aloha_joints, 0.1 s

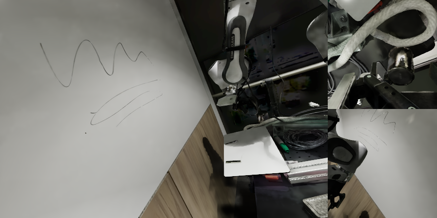R joints 10 5 -38 -153 -23 144 117, 297 -212 96, -28 -15 -95, 80 -58 -15, 78. Camera 225 594 462, 60 -78 -18, -76 -49 -43
[0.171, 0.079, -0.665, -2.676, -0.409, 2.516, 2.037, 0.88]

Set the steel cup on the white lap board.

[0.173, 0.005, -0.700, -2.755, -0.764, 2.584, 2.219, 0.88]
